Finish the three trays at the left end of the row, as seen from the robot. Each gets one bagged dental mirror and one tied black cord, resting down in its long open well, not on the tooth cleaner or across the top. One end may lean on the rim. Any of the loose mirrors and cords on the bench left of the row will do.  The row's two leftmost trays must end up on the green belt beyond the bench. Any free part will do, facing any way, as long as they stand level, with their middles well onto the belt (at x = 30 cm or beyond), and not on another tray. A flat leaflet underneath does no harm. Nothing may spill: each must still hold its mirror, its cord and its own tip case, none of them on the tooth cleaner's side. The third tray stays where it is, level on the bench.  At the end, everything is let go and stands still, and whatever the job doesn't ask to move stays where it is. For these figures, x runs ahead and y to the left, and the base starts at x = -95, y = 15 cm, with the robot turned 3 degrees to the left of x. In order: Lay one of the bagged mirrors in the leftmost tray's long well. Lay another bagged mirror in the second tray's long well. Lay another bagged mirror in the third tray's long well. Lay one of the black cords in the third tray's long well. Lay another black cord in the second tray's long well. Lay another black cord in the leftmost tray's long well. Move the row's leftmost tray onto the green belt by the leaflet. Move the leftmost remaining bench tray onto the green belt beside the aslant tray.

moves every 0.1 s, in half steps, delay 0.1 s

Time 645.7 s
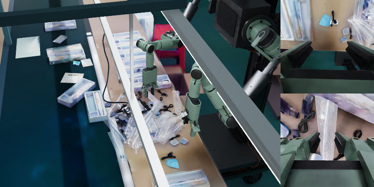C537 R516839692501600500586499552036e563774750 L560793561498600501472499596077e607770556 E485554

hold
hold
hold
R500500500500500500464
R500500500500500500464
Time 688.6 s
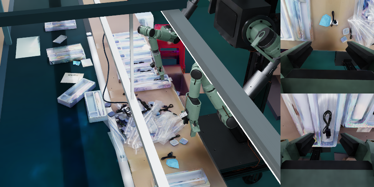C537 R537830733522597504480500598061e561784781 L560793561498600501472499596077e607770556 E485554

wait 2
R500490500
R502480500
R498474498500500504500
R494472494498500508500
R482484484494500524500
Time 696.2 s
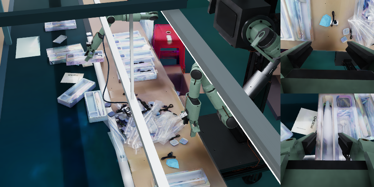C537 R405822776445583490483500598050e523757814 L560793560498600501471499596077e606770555 E485554

B520501512
B520501512
B520501512
B520501512
B520501512
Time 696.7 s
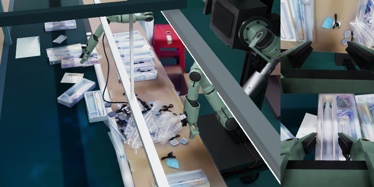C537 R397822768445583489480500598050e515757809 L558793556498600501469499595077e605770553 E485554

B520501512
B515501509
B510501506
B505501504
hold
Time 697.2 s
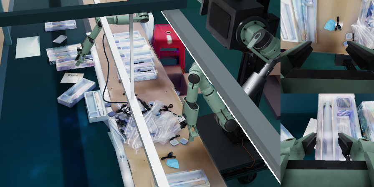C537 R391822761445583487478500597050e508757805 L557793553498600501467499594077e603770550 E485554

hold
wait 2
R494506498
R488514495
R488532493
R488546493
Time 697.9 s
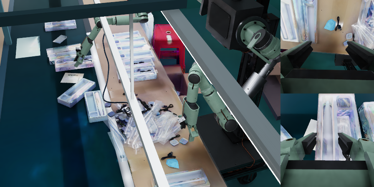C537 R389824760445582487478501598050e507757803 L557793553498600501467499594077e603770550 E485554

R494548496
R498546498
R500538498
R502526498
R500514500
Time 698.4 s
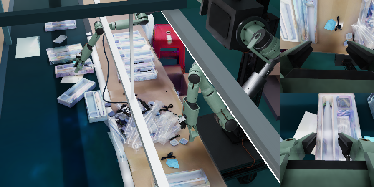C537 R388836760445583487478501598050e507758798 L557793553498600501467499594077e603770550 E485554

R500510500
R500504500
hold
hold
hold
R500500500502500500514
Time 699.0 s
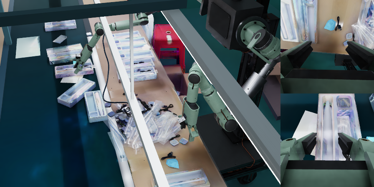C537 R387837760445582487478501598050e507758798 L557793553498600501467499594077e603770550 E485554

R500500500502500500512
R502500500500500500512
R500500500500500500506
hold
hold
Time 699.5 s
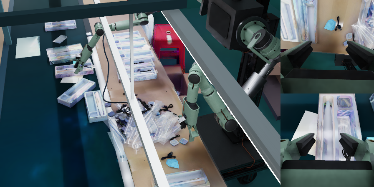C537 R387837759445582487478500597060e507758798 L557793553498600501467499594077e603770550 E485554

hold
R500486500
R500470500
R504452498
R508438501
R540458497
R573482491
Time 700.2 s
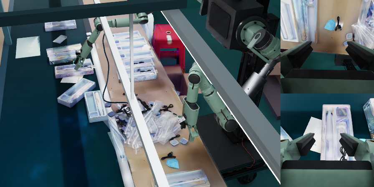C537 R390826758445582487477500597060e508758802 L557793553498600501466499594077e603770550 E485554

R607500488
R625502485
R633506486502502498500
R634504484
R632504482
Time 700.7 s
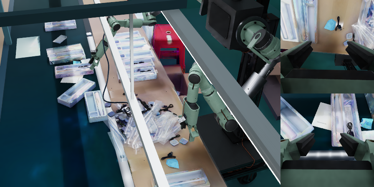C537 R419825753445583488479500598060e523768814 L557793553498600501466499594077e603770550 E485554

R632504484e577540522
R632504484e579538516
R634504482
R632502482
R632504482
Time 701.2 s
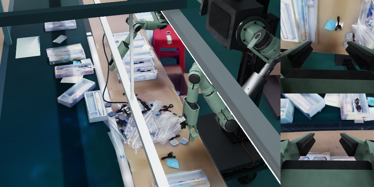C537 R453824749445582488479500598060e542777819 L557793553498600501466499594077e603770550 E485554

R632504482
R634502482502502500500
R628502481e583526486
R622502481
R589502487
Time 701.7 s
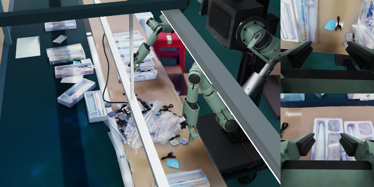C537 R487825744444582489480499598060e561784819 L557793553498600501466499594077e603770550 E485554

R559502492
R526500498
R508500499
hold
hold
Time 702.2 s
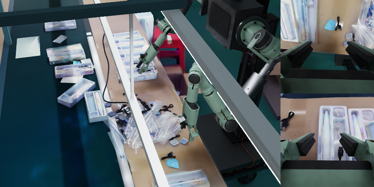C537 R497825742445583489480499598060e569785818 L557793553498600501466499594077e603770550 E485554

hold
R500506500500500500508
R500510498500500500508
R500522496498500500507
R502532496
R502536496
R502534494
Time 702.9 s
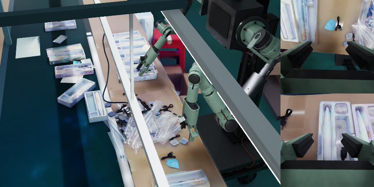C537 R497830741444582488480500598066e571785819 L557793553498600501466499594077e603770550 E485554

R502524496
R502516498
R500506498
hold
hold
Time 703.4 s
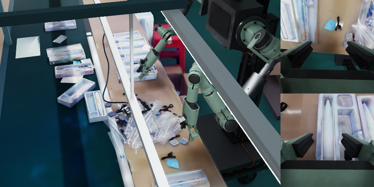C537 R498835741444582489480500598066e573785819 L557793553498600501466499594077e603770550 E485554

hold
R500500500500500500460
R500500500500500500460
R500500500500500500460
R500500500500500500460
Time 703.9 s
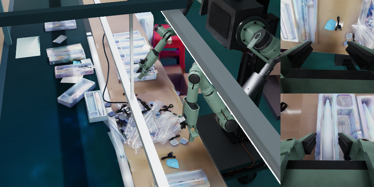C537 R498835741444582489480500598050e573785819 L557793553498600501466499594077e603770550 E485554

R500500500500500500460
R500500500500500500460
R500486500
R500472500
R498448500
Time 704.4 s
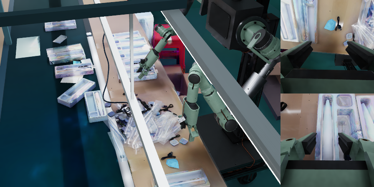C537 R498834741445583489480500598050e572785819 L557793553498600501466499594077e603770550 E485554

R494430502
R468446504
R445470508
R412486518
R390494522
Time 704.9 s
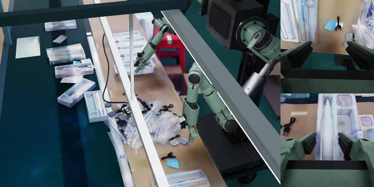C537 R491822742445583488480500598050e563785816 L557793553498600501466499594077e603770550 E485554

R380496523
R380496521
R380496523500498500490
R380494523
R380494523e447480490
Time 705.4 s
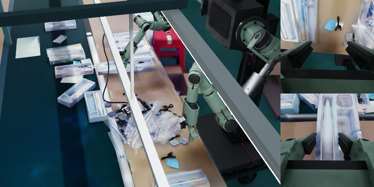C537 R460823748446583488479500598050e546779818 L557793553498600501466499594077e603770550 E485554

R380496521e447480484
R380496521
R380494521
R380494521500498502490
R380494521
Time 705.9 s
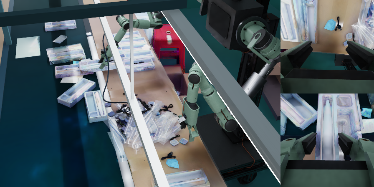C537 R429823754446583488478499598050e530773814 L557793553498600501466499594077e603770550 E485554

R380494521
R380492521
R384492520
R390494518
R421492510
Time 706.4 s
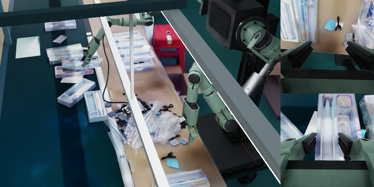C537 R399823760445583488477499597050e514763807 L557793553498600501466499594077e603770550 E485554

R450492504498498500490
R476496502
R492496499
hold
hold
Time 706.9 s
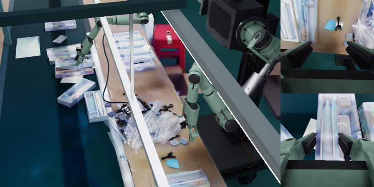C537 R390823761446583487476500597050e507758802 L557793553498600501466499594077e603770550 E485554

B506502503
B511502506
B516502509
B519502510
B520501511
B520501512
B520501512
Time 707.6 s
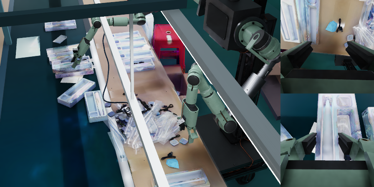C537 R385822755446583486475500597050e502758798 L555793549498600501465499594077e602770548 E485554

B520501512
B520502512
B520502512
B519502512
B519501512
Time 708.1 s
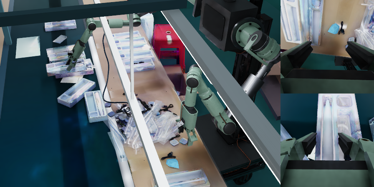C537 R377822746446583484472500596050e493758792 L554793545498600500462499593077e600770545 E485554

B519501512
B520501512
B520501512
B520502512
B520502512
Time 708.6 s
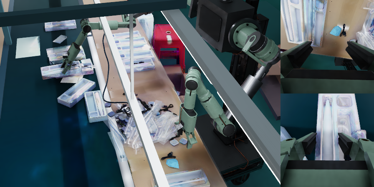C537 R371822737447583483470500595050e485758786 L552793541498600500460499592077e599770542 E485554

B520502512
B520501512
B520501512
B520501512
B520501512
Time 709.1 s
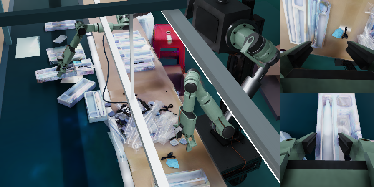C537 R364822728447583482467500594050e477758780 L551793537498600500457499590077e598770539 E485554

B520502512
B519502512
B519502512
B514501509
B510501506
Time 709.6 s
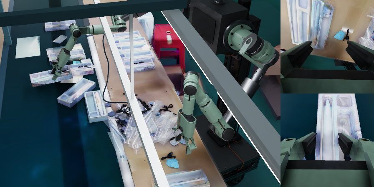C537 R358822718448583480464500593050e470758774 L550793532498600500455499589077e596770536 E485554

B506501504
hold
hold
hold
hold
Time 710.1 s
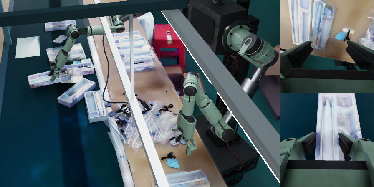C537 R356822715448583480464500593050e468758771 L550793531498600500454499589077e596770535 E485554

hold
R498506498
R497514495500502502490
R497532495
R501548496
R502550498
R500546500
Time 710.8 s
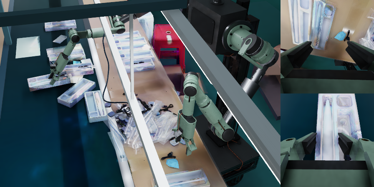C537 R355829714447582480465500594050e468759769 L550793531498600500454499589077e596770535 E485554

R500536500
R500526500
R500516498
R500508498
hold
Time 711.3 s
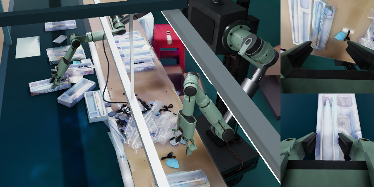C537 R356837714447582480465500594050e469760767 L550793531498600500454499589077e596770535 E485554

hold
hold
hold
R500500500498500500514
R500500500498500500512
R500500500500500500511
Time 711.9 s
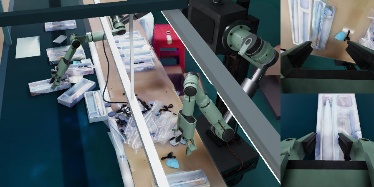C537 R355837714447582479464500593052e469760767 L550793531498600500454499589077e596770535 E485554

R500500500500500500506
hold
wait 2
R500486502
R500472500
R500442500
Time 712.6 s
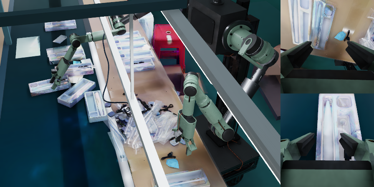C537 R356836713447582479464501593059e469760768 L550793531498600500454499589077e596770535 E485554

R500418502
R511420506
R525434509
R557464518
R582486526
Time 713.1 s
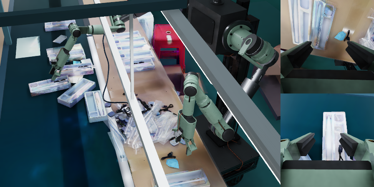C537 R360818714447582479464501593059e469760774 L550793531498600500454499589077e596770535 E485554

R569500523
R545504518
R521502508
R505502503
hold
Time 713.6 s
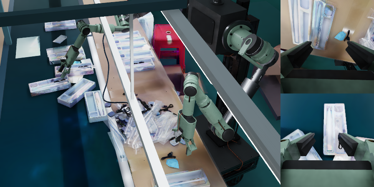C537 R372817718447582479464500593059e476765784 L550793531498600500454499589077e596770535 E485554

hold
hold
hold
hold
hold
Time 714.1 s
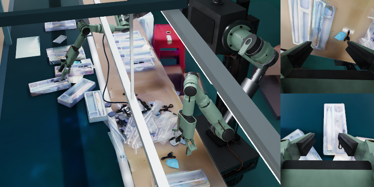C537 R372817718447582479464500593059e476765784 L550793531498600500454499589077e596770535 E485554

hold
hold
hold
hold
hold
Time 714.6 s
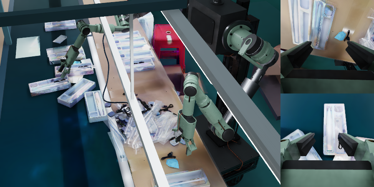C537 R372817718447582479464500593059e476765784 L550793531498600500454499589077e596770535 E485554

hold
hold
hold
hold
hold
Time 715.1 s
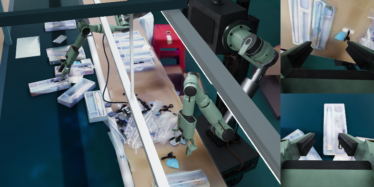C537 R372817718447582479464500593059e476765784 L550793531498600500454499589077e596770535 E485554

done
